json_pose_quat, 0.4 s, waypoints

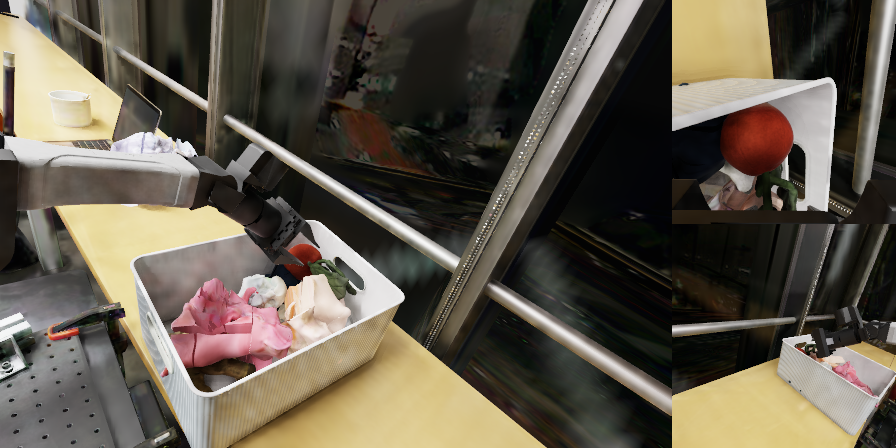R 653 38 166, 78 4 -63, 63 -1 78, 43. Camera 281 -387 560, 62 62 -49, 77 -60 22
{"arm": {"position": [0.653, 0.038, 0.166], "rotation": [0.289, 0.634, 0.642, 0.318], "gripper": 0.043}}

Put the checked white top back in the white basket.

{"arm": {"position": [0.615, 0.046, 0.210], "rotation": [0.270, 0.659, 0.619, 0.331]}}
